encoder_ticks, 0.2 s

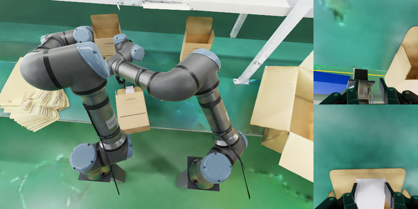R joints -40 -132 -72 -83 102 33, 484 177 39, -34 -10 -93, 25 -97 1, 52. L joints -67 -114 -93 -108 96 6, 415 344 117, -68 -18 -71, 26 -97 0, 40. Camera -120 -22 955, 47 1 -88, 7 -100 2
1597,542,1231,1100,3206,2428,52,1288,749,992,821,3141,2111,40

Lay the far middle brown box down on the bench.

1598,540,1230,1101,3208,2427,42,1287,749,992,821,3140,2110,40
